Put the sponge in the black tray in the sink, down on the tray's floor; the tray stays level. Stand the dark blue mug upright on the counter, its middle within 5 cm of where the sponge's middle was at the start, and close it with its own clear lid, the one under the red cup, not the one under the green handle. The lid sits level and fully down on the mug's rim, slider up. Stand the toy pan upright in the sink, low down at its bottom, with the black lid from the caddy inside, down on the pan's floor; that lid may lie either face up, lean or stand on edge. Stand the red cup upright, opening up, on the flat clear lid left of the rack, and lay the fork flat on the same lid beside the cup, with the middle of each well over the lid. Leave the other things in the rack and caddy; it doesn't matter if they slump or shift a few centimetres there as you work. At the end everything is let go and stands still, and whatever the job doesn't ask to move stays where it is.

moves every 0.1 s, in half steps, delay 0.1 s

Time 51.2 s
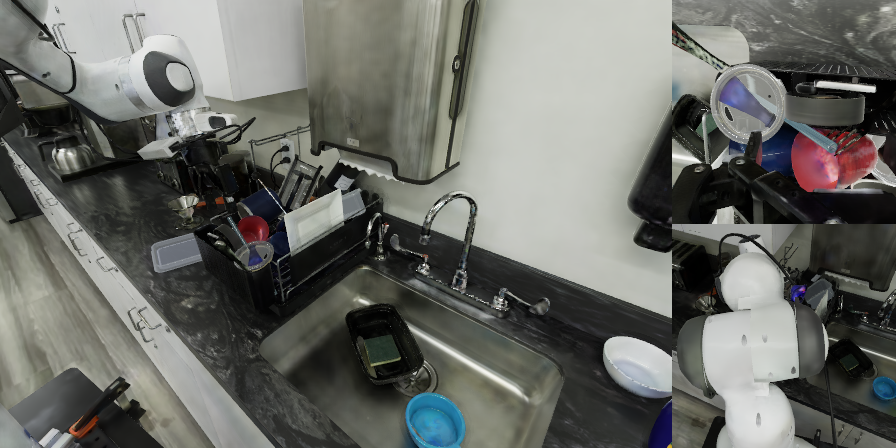C531 R435592412518597484427524563088e398483314

R496496496
R496496496
R498496496
R500496496
R500496494
R500496494
R500496494
R500498494
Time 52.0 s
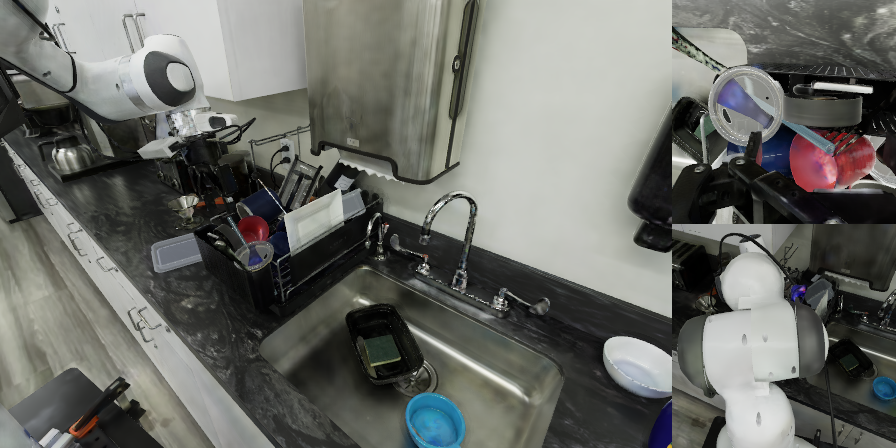C531 R434592413517597484427524564088e398483314

R500500496
R500502496
R500502496
R500502496
hold
hold
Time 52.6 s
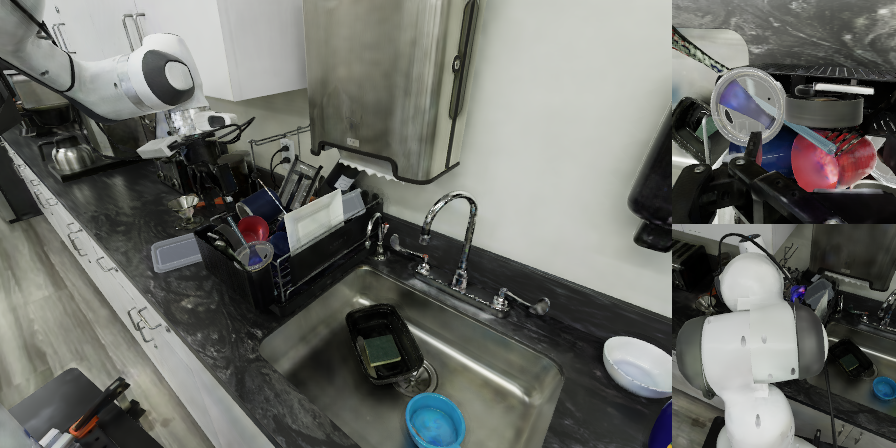C531 R434592412518597483427524564088e397483314

hold
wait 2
R494532498506500504500
R486562495511500511500
R490580493511500509500
R497582490508500507500
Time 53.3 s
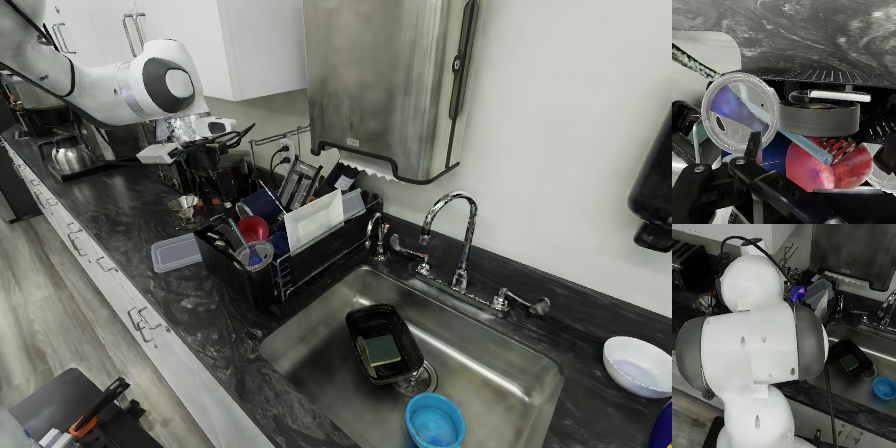C531 R433596411515598486426520564088e397483314

R505576492
R506572500
R508556507
R507544511
R509528513
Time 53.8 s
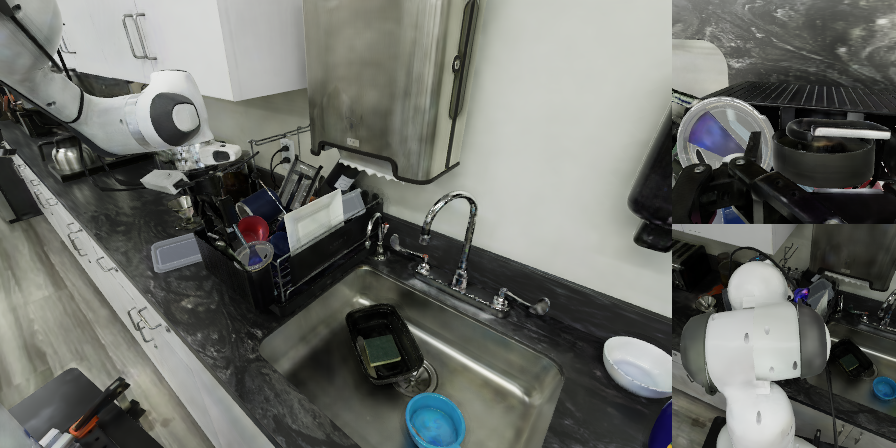C531 R432607408512599488426517565088e399483315

R509518515
R509512515
R509512515
R509512513
R509512513
R509510511502500496460
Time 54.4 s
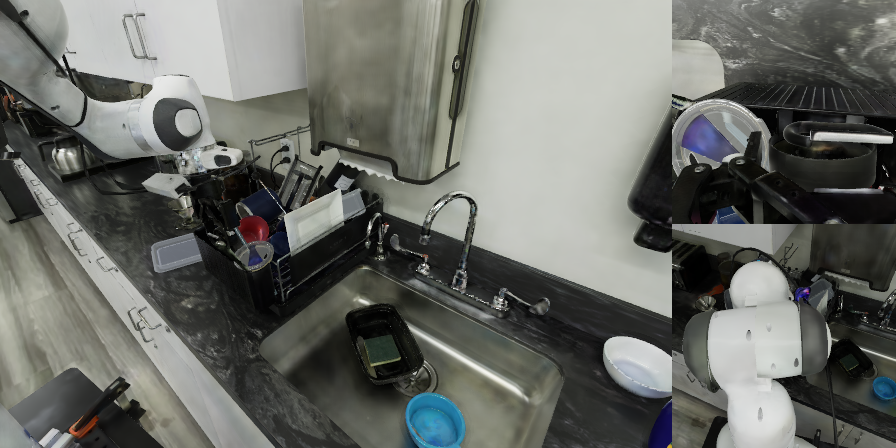C531 R432609408512599488426516565088e399484316

R507508511500500498460
R503506508500502498460
R502502506500502498460
R502502504500502498460
R502502504500502498460
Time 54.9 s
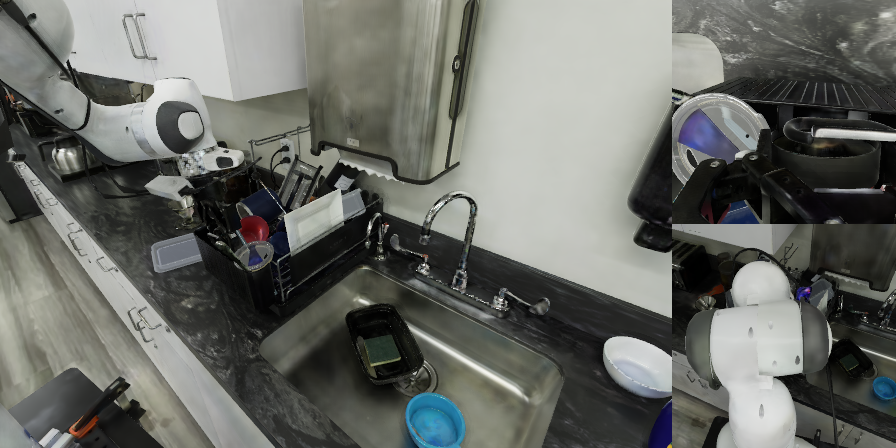C531 R433610409513599489425517564076e400484316

R502502504
R500502504
R500502504
R500502504
R500502504
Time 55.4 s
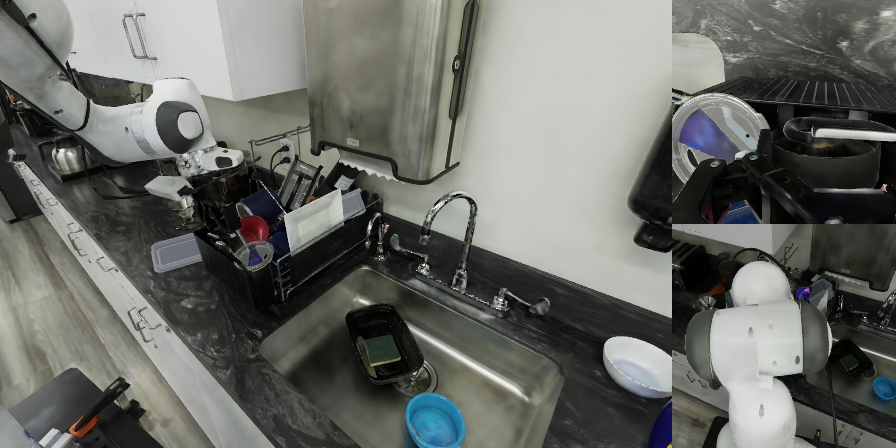C531 R433610409513598489426517565076e400484316

R500502504
R500502504
R500502504
R500502504
R500502504
R500502504
R500502504
R500478506
R498454506
R496430506
R494410502
